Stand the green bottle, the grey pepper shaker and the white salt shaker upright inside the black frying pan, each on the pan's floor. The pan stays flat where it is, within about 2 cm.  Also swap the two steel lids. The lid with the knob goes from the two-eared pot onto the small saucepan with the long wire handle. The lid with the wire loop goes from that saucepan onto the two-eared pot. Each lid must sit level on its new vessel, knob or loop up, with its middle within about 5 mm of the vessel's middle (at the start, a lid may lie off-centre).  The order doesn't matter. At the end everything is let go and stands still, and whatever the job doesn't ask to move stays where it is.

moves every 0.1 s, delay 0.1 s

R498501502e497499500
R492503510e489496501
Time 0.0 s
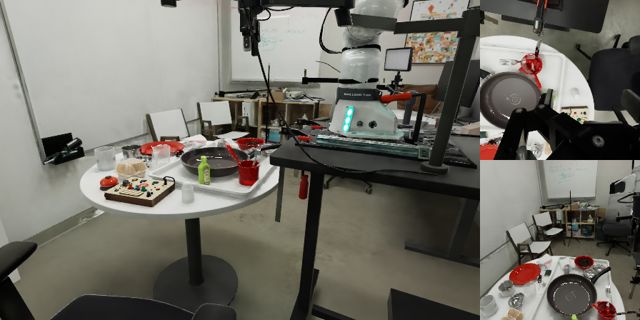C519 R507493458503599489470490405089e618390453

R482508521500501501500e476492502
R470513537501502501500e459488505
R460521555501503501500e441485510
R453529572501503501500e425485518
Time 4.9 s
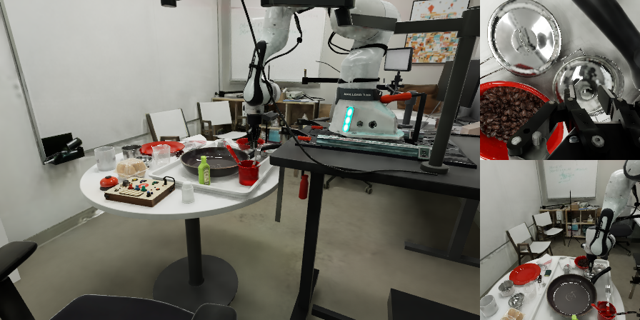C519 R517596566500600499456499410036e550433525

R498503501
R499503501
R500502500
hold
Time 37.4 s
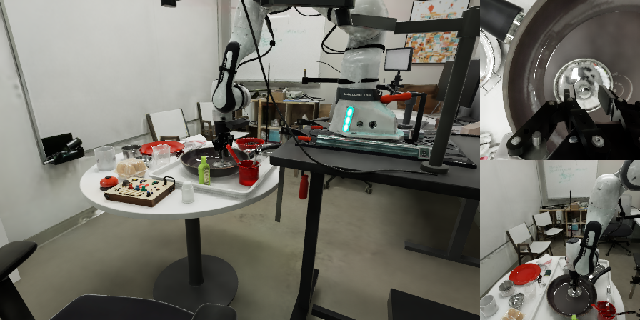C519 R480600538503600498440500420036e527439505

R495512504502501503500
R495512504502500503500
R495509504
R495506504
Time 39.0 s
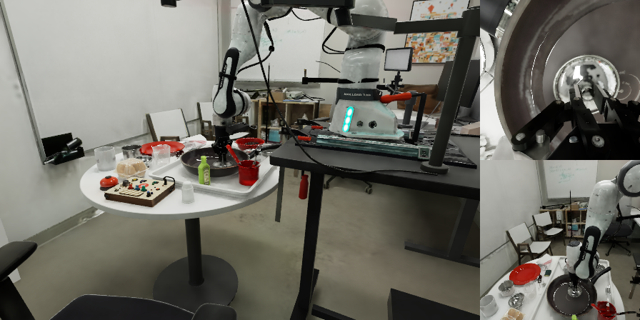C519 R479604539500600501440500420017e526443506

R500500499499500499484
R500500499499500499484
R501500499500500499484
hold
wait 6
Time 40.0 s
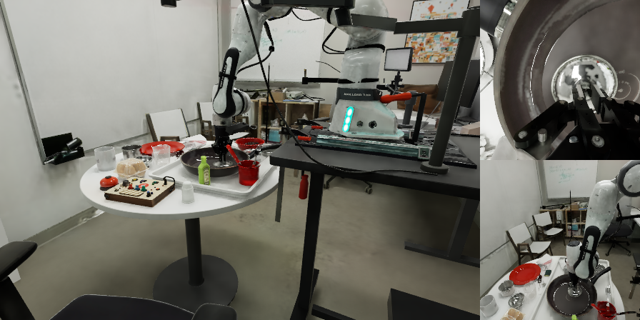C519 R479604539500600500440500420016e526443506

hold
R501494499
R501488499
R501474499
R501460500
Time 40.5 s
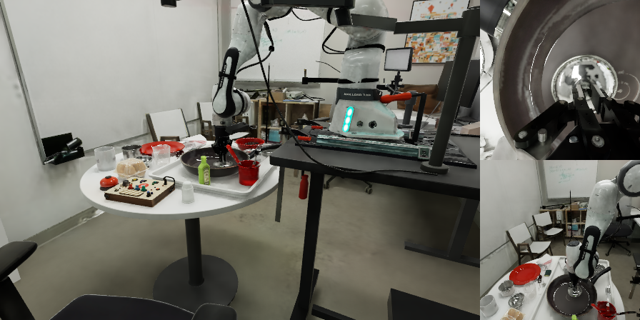C519 R479603539500600500440500420016e527441506

R511449511
R523442521
R534451529
R540463533
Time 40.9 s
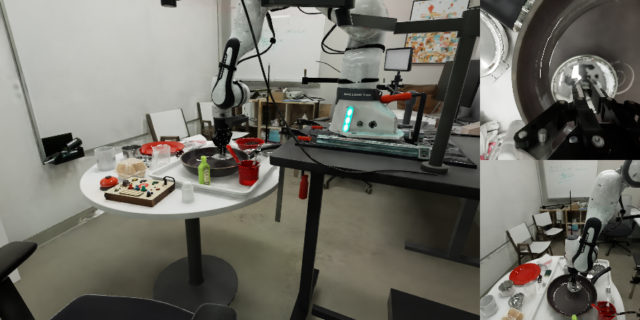C519 R481592544501600501439501420016e530434506

R542475533
R541483532
R538487531
R535488530
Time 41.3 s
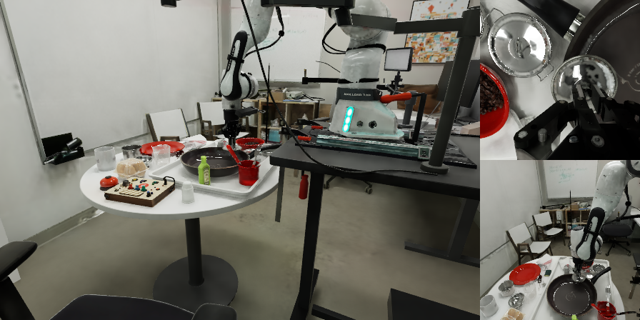C519 R493588555502600500439501421016e537429511

R535487529
R536486528
R536486526
R538486523
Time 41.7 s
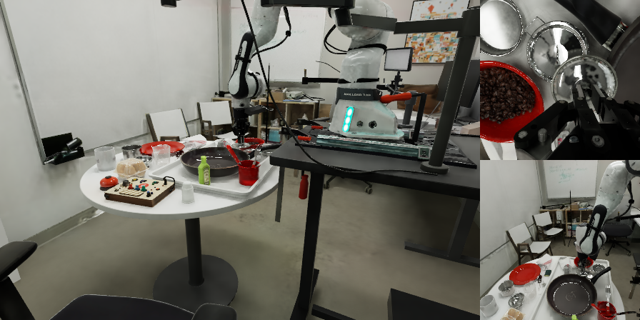C519 R504588565502600500439502421016e543429516

R539486521
R539486519
R540485516
R541485514
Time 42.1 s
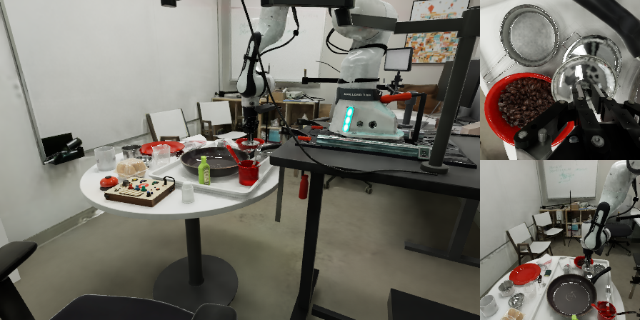C519 R516587572503600500439501421016e550427521

R541485513500499503490
R542486513500499503490
R542486513501498503490
R542487513501498503490
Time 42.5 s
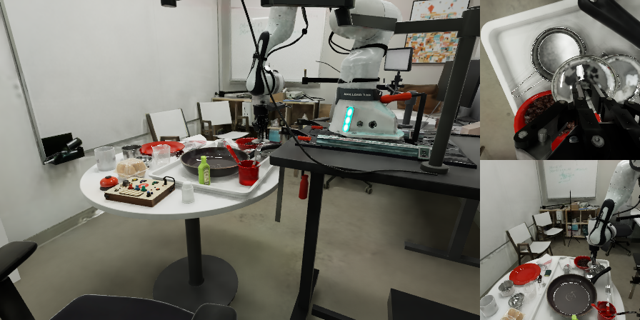C519 R530586577503600498439500421016e557426525

R540493513502498503490
R538499512502499503490
R526500509503499503490
R512509506503499503490
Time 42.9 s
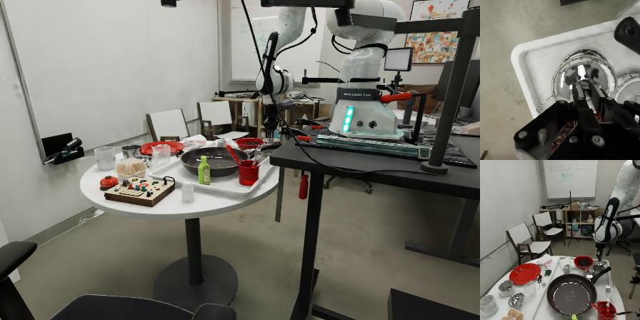C519 R543586581503600497439499421016e564426528

R501517503503498503490
R495522502503498503490
R493520504504499503490
R491516505504499503490
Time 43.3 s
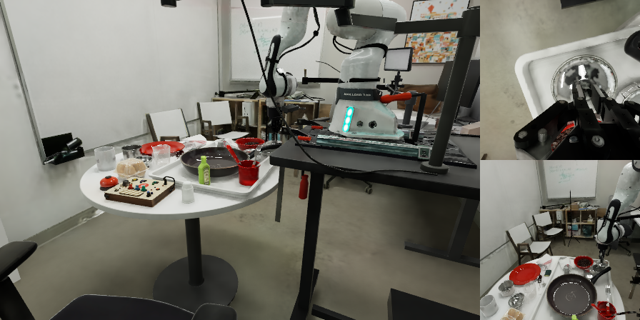C519 R545591579503600496439499421016e565428530

R489512505504499503490
R487508504504499503490
R487506504504499503490
R488505503504500503490
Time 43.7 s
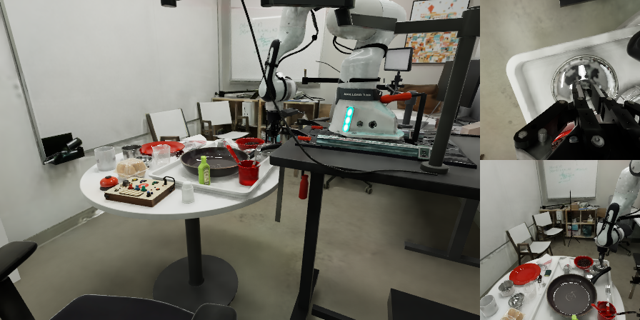C519 R543594578502600496440498420016e564431531

R488504503504500502490
R488504502504501502490
R489503503504501502490
R491502505504502502490
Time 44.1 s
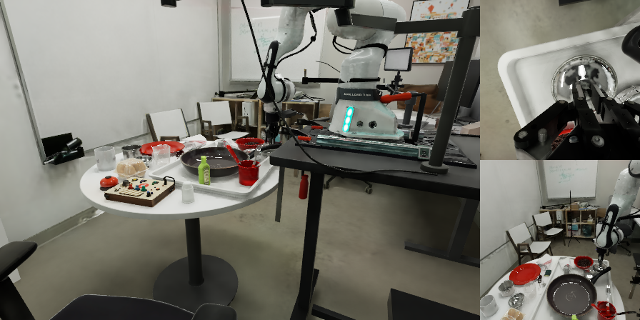C519 R541595576502600496441498419016e563432531

R494501507504502502490
R495500508504502502490
R496500508504502502490
R496500508504502502490
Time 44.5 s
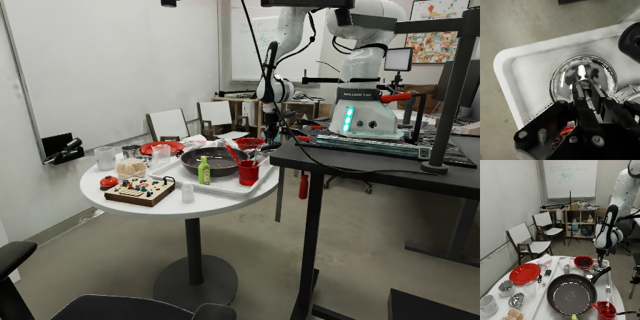C519 R540596577502600497441499419016e562432531

R497501506503502502490
R498501503
hold
hold
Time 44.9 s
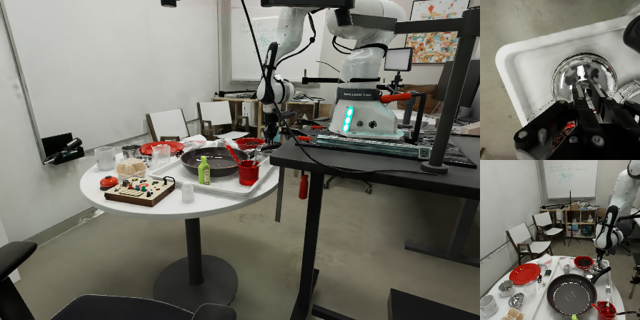C519 R540596578500600500440500420016e562433531

hold
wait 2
R500501499
R499503499
R499505499
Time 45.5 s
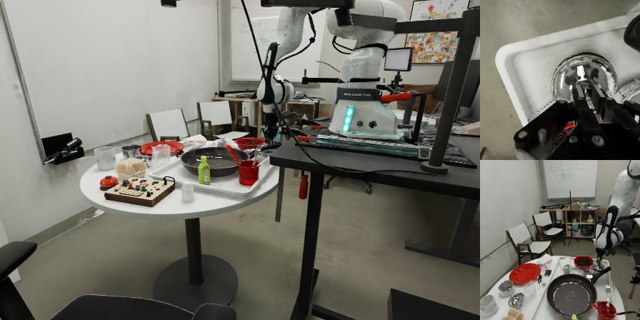C519 R540596578500600500440500420016e562433531

R499508499
R499507499
R499505500
R499503500
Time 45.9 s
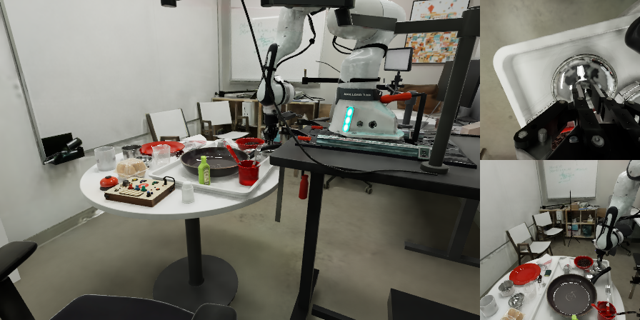C519 R540598578500600500440500420016e562434532

R498501501
hold
hold
hold
hold
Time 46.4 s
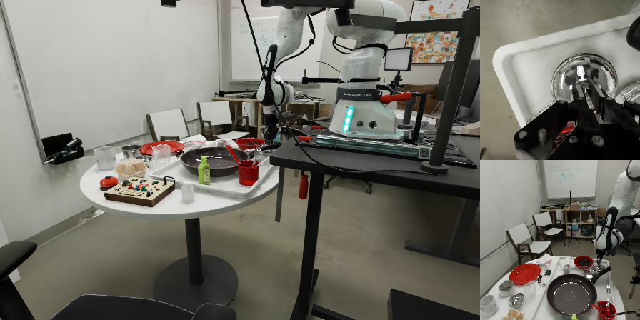C519 R539598578500600500440500420016e562434532

hold
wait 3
R501500500500499500537
R501500500500499500537
R501500500500499500537
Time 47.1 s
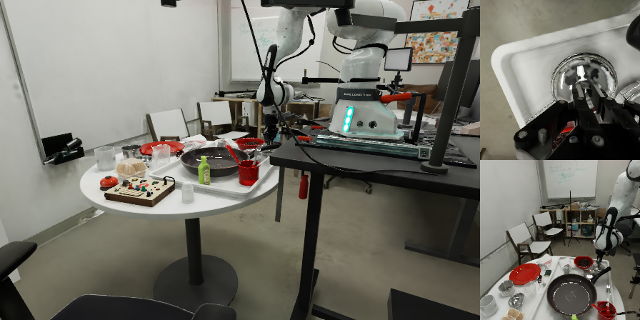C519 R539598578500600500440500420026e561435532

R501500499500499500527
R501500499500499500517
R500500499500499500508
hold
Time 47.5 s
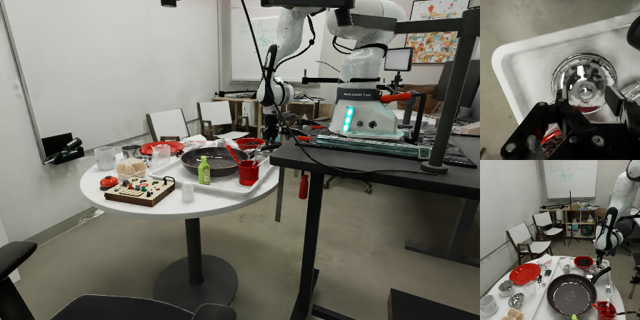C519 R539598578500600500440500420054e562435532

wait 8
R501494500
R501488500
R501474500
R501460500
R488453499499508500500
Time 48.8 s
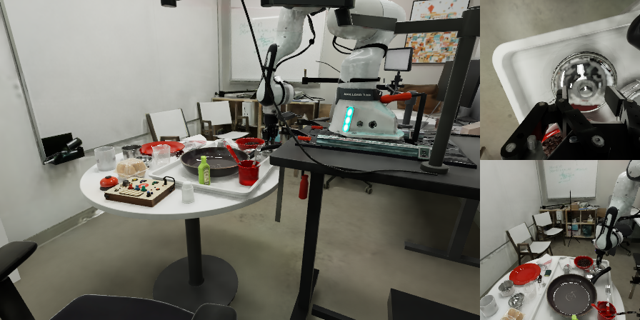C519 R539596579500600501440501420054e561432531

R475452498499516499500
R463462496498521499500
R455474494497523498500
R461484494497520498500
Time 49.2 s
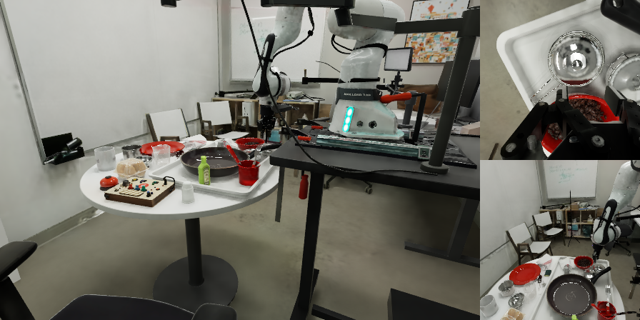C519 R529585580498600502429499430054e559426526

R462492499498520497500
R462495503498521497500
R467497505498519497500
R463500506498520497500
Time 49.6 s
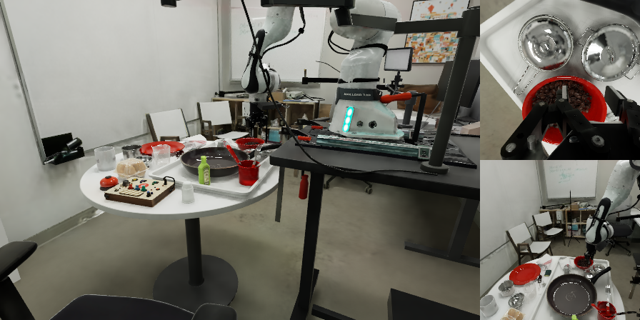C519 R517583579498600501418499443054e552426522

R460502507498521497500
R464503507498519497500
R460503507499520498500
R457503507499521498500
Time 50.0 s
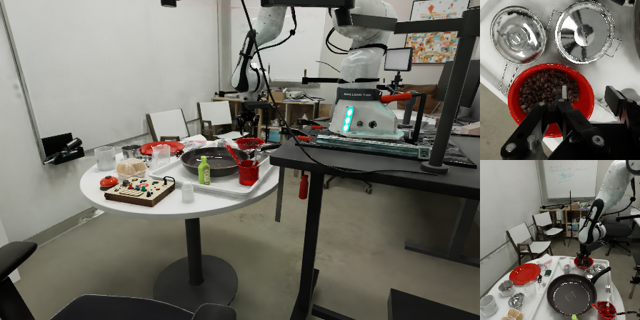C519 R506583580498600501409498459054e546429519

R462503506499519498500
R459503506499520497500
R457503507498521497500
R461503507498519497500
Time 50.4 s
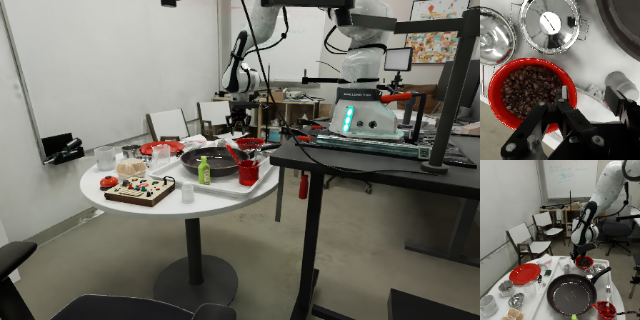C519 R494583581498600501403498476054e540433517

R460503507499519498500
R463504506499518498500
R466504506499517497500
R471504505499514497500
